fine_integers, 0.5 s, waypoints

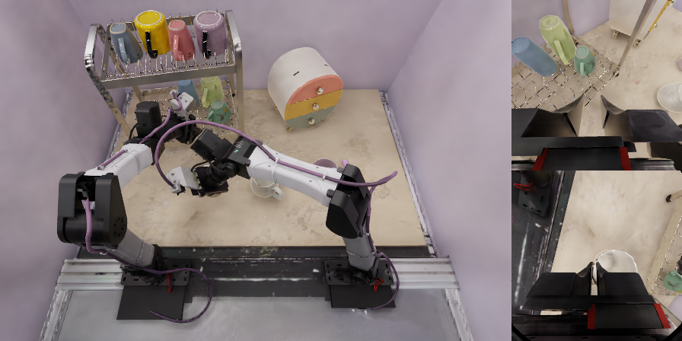R 205 148 154, -10 59 -80, 93 35 14, 7. L 445 210 156, 74 -53 -41, -60 -80 -3, 34. Camera -114 10 858, 49 -1 -87, 0 -100 1
20463,14806,15376,-14462,-21977,-6332,746,44479,21012,15573,22693,-7765,14880,3418

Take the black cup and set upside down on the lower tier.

21063,10137,17455,-13387,-27245,-7462,0,40798,18970,17853,23374,-6742,14107,3396
